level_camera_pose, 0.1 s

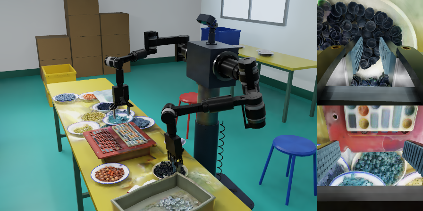R -234 755 1854, 0 100 1, -89 0 -45, 83. L 91 865 1403, 12 99 7, 48 1 -87, 25. Camera 899, 0 34 94, 100 0 0
R442689713500600501411500455083 L523716601512599507548501413025

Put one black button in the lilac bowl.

R442689713500600501411500455084 L523717601512599507548501412025
